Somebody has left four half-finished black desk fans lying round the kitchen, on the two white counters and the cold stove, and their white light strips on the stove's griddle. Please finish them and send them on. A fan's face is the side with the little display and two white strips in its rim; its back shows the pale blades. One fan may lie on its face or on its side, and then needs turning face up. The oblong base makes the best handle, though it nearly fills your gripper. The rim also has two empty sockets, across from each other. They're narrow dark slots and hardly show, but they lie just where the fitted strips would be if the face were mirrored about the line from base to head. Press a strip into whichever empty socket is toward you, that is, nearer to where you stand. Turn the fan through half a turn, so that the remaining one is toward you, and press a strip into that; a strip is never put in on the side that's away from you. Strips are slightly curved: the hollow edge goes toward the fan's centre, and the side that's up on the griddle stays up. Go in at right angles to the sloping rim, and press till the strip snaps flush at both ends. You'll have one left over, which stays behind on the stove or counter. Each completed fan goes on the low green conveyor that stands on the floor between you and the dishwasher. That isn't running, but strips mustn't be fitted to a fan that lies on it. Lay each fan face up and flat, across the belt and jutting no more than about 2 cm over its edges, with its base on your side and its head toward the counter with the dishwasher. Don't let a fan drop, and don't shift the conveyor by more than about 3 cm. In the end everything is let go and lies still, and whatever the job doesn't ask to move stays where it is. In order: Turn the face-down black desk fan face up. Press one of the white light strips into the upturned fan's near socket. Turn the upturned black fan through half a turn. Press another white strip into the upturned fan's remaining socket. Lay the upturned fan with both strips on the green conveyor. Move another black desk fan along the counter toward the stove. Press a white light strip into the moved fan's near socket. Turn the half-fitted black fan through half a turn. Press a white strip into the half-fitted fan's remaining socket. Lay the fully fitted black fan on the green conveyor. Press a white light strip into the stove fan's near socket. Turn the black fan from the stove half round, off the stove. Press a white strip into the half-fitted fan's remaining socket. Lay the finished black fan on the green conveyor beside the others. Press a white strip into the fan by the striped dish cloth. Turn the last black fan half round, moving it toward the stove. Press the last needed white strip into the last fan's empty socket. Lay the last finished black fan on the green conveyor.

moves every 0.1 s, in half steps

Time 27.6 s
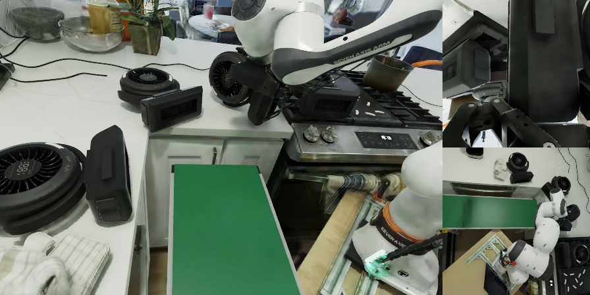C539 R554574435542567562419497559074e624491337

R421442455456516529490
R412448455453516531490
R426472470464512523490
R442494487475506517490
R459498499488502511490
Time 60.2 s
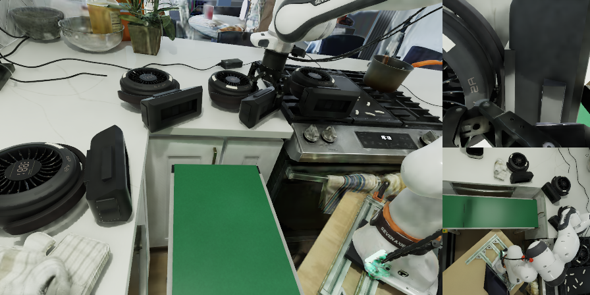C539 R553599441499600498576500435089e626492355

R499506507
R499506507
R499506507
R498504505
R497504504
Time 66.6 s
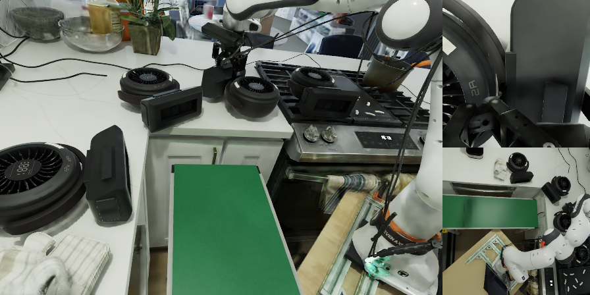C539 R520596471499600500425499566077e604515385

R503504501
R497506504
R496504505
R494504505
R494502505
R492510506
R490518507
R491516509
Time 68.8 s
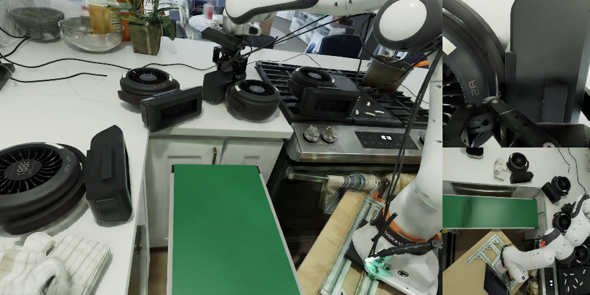C539 R521599470501600498425502566077e604515386

R491518509504498503514
R492512506504498503512
R496506505504498503512
R496500502504498503506
R492496506
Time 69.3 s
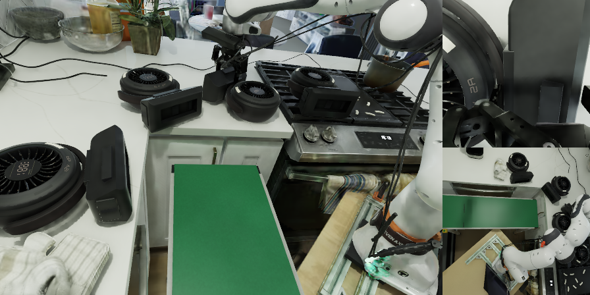C539 R521598470501600499425502566089e604515386

R488494513
R488460513
R489426510
R512394514500486500460
R533374517500472500460
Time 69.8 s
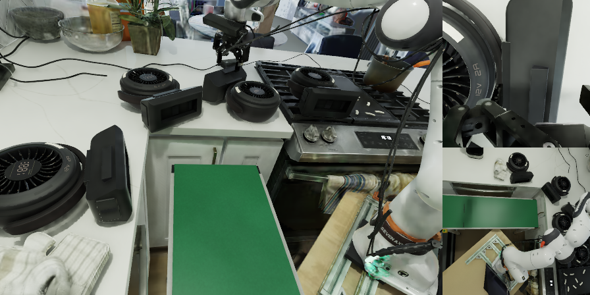C539 R521586472500600500423500564081e605514385

R584406533500456500460
R630446548498446501460
R668486560498440501468
R687514559496436500478
R689524554496436502488
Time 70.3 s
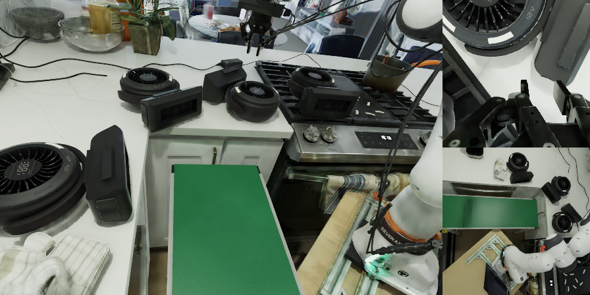C539 R546574482501600499407501536033e614508384

R682524549499434503500
R677520544502434504500
R675518543502434504500
R676516545504434503500
R678516549504434503500
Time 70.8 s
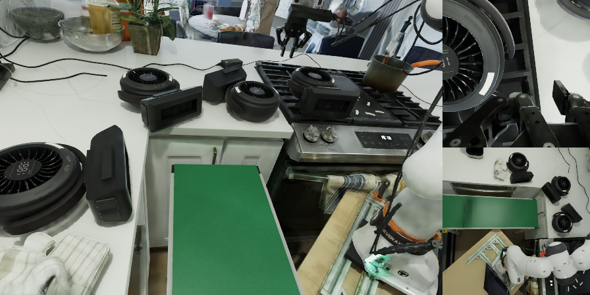C539 R581574492501600498400501498032e627503382

R678518553504432503500
R677518556504432503500
R676518558504432503500
R675518561504434503500
R673518567504434503500
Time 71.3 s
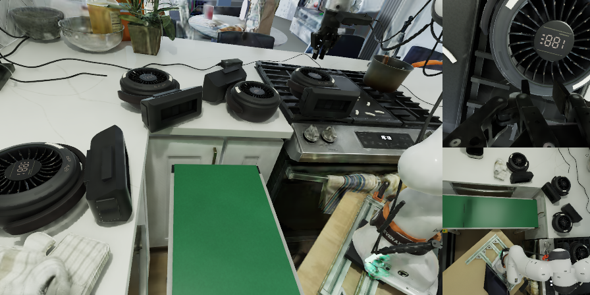C539 R617574501502600498409500459032e636503384

R672518574505434504500e538532548
R661532577505434504500e537542560
R652546577502434504500
R615594567501432502500
R585636560501432502500
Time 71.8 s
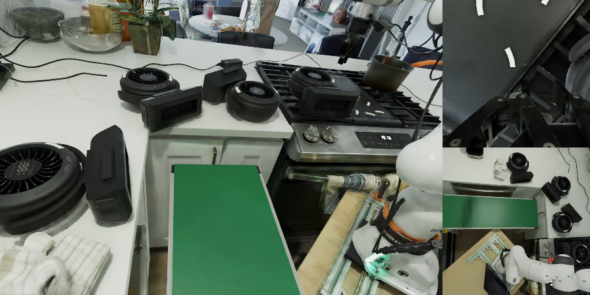C539 R647579509501600498432499427032e643507390

R548658550503444501500
R525664541504456503500
R509632527505470502500
R503598519505482502500
R502564513504488500500
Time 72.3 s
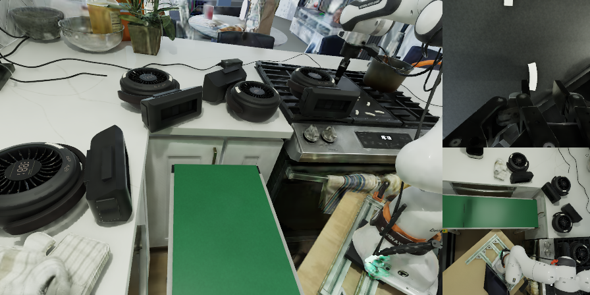C539 R651602513500600497448498415032e645513397

R501544511504492500500
R503538510506494499500
R504538512506494499500
R504540512506494499500
R503538510504494500500
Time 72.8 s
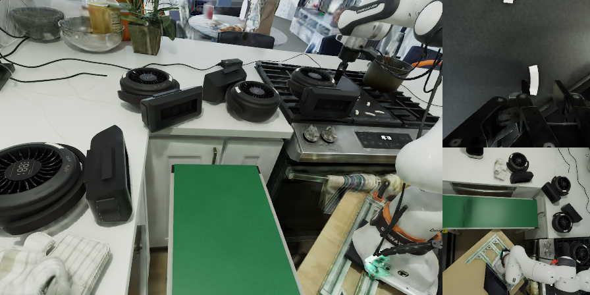C539 R651606513500600497449498414032e645514397

R504536512504494500500
R504532512504496500500
R504530512504496500500
R504526512504496500500
R504524512506496499500
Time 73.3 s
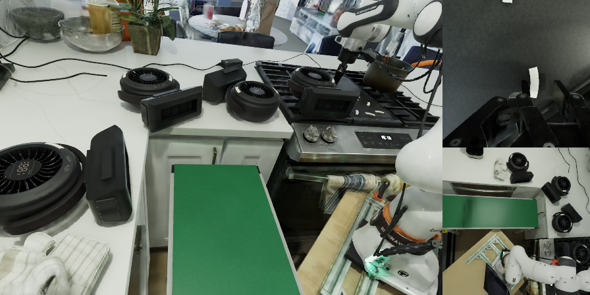C539 R651607513500600497449498414032e645514397

R505524513506496499500
R505522509504496500500
R505516506
R505506502
R503500501
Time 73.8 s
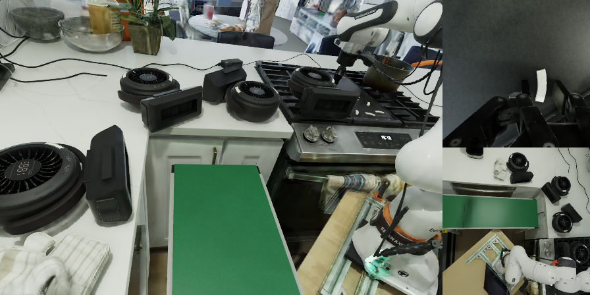C539 R651610514500600500450499413032e646515398

hold
hold
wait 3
R499502498500498500492
R500506496499496498492
R500508496499496498487
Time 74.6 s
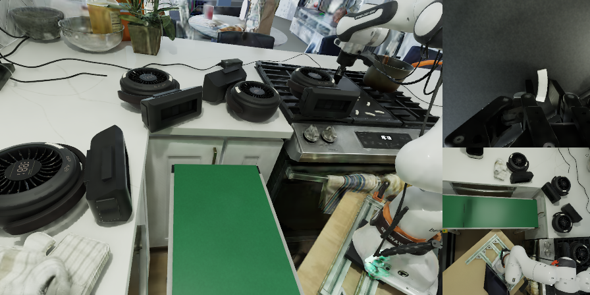C539 R651610514500600500451500413024e646515398

R500510496500498500494
R500510496500498500491
R500510496
R500510496500500500494
R499510494
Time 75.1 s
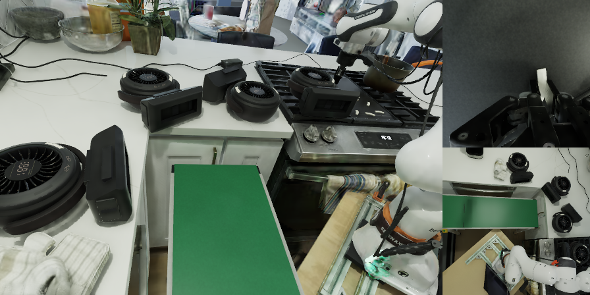C539 R651610515500600500452500412013e646515398

R499508494498500501495
R499508494
R500508496498500501495
R500508496498500501495
R500508496498500501489
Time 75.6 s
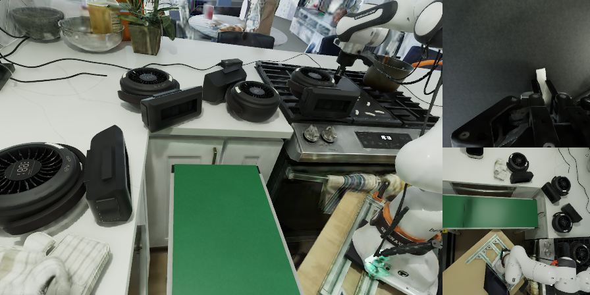C539 R651610515500600500452500412011e646514398

R500508496
R500508496
R500508496
R500508496
R500508496
R500508496
R500508496
R500508496
R500508496
R500488496
R500468496
R486426494500498500490
R470382495502496499490
R442344492506494499490
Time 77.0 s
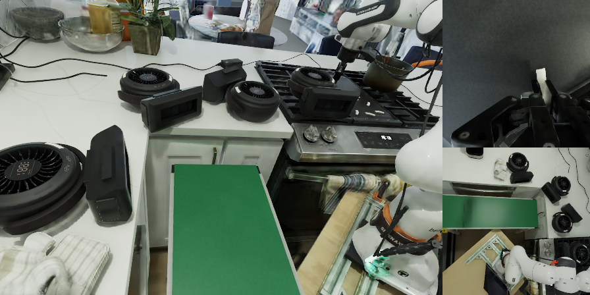C539 R649604515500600502453502412011e645512396

R419322490508490498490
R395336484510490497490
R379356479509490495490
R361400474509492495490
R349432472509492495490
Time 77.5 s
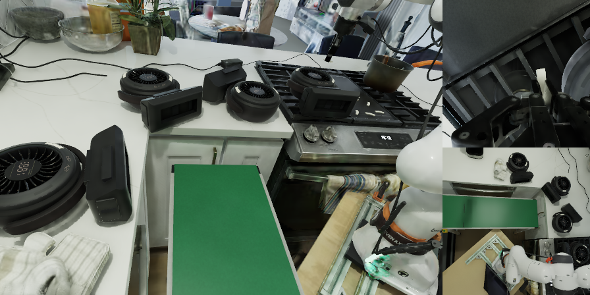C539 R628578514500599511462511408011e640505387

R340464460507494496490
R336482451509494495490
R340490438511494495490
R346492423513496495490
R354490404515496495490
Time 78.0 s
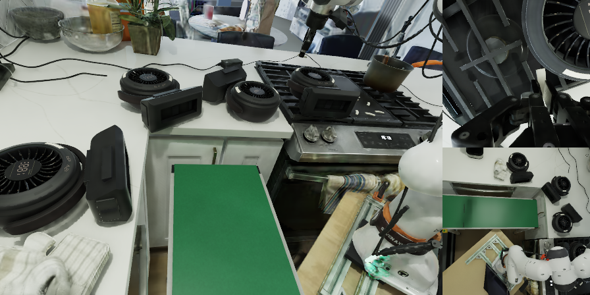C539 R595576506501598517470517406011e632501380

R363486390515496495490
R374484376515496495490
R383484367515496495490
R394484359515496495490
R404484351515496495490
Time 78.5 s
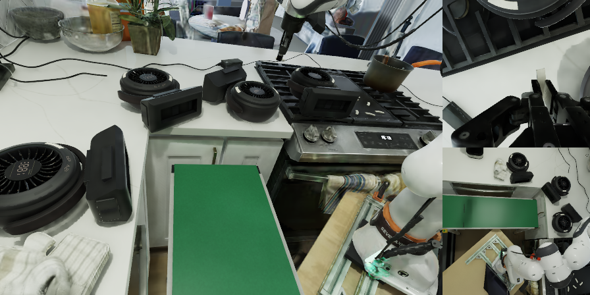C539 R568576484502597525478525406011e628495365

R415484346518496495490
R421484341518496495490
R431486338518498495490
R436486335518498495490
R450492332518498495490
